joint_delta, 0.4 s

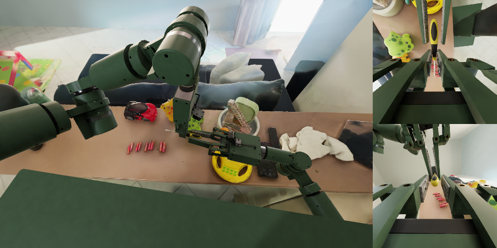R joints 103 -90 63 82 -87 57 -75, 382 26 209, 11 99 0, 98 -11 -17, 27. L joints -152 -112 157 -87 -59 123 1, 387 65 223, 0 6 -100, -99 11 0, 11. Torso joints 344. Base. Head 8 57. Camera 118 12 698, 54 8 -84, 15 -99 0

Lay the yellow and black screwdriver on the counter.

R502496497497498497500501 L500500500500500500500489 E500499
